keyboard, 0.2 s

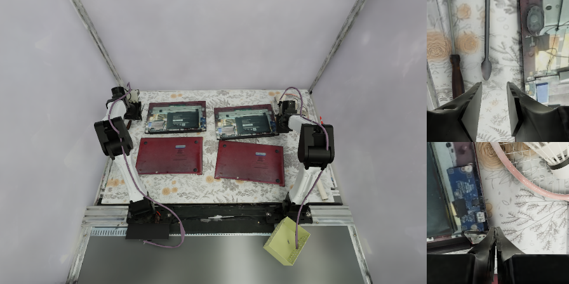R 347 956 625, 10 85 52, 99 -9 -5, 0. L -443 939 708, 5 85 52, 100 -1 -7, 33. Camera 982, -2 86 50, 100 2 0

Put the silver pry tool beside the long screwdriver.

R> d1 L> r2 s1
